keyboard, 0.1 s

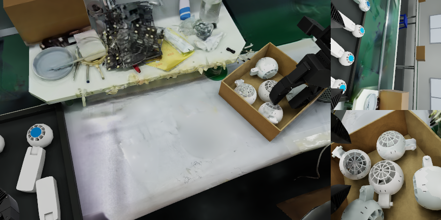R 298 658 381, -45 86 -24, 86 49 13, 69. L -334 500 109, -52 27 81, 85 2 53, 94. Camera 730, 0 88 48, 100 0 0

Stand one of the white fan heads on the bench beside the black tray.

R> a3 f6 s2 x1
